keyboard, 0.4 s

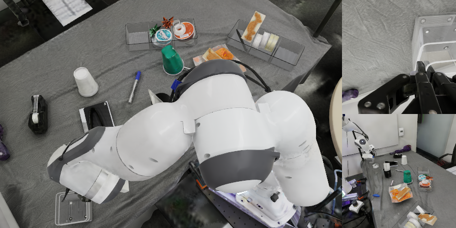R -315 949 196, -55 81 -19, 15 -13 -98, 3. Camera 1055, -1 89 45, 100 1 0

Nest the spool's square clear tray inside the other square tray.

> x2
